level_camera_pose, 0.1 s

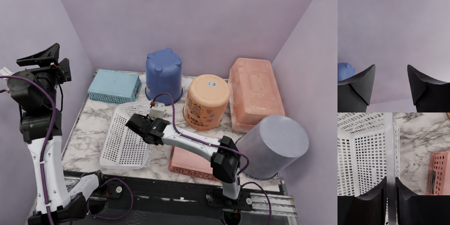R -65 770 400, -1 70 72, 98 14 -12, 12. L -346 397 473, -23 -12 97, 2 -99 -12, 61. Camera 939, 2 84 54, 100 -2 0
R484693350499570572598514488012 L414599368477488597502401488061

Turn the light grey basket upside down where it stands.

R479685352492565576595529486000 L414599368477488597502401488062
